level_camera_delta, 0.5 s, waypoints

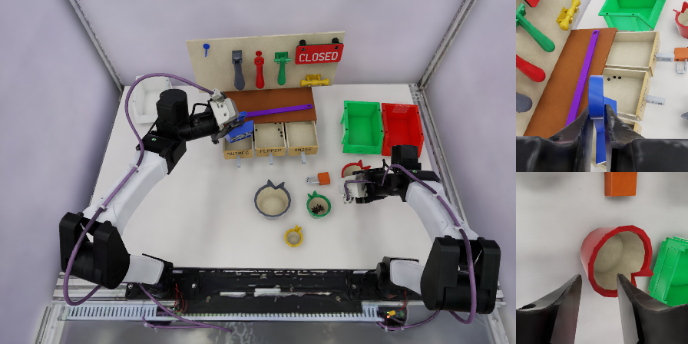R 280 874 440, -49 79 37, -11 -48 87, 36. L -66 678 533, 87 23 44, 35 37 -86, 9. Camera 957, -2 87 49, 100 3 0

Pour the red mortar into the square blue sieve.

R502486492499501499500 L488502526465503487491
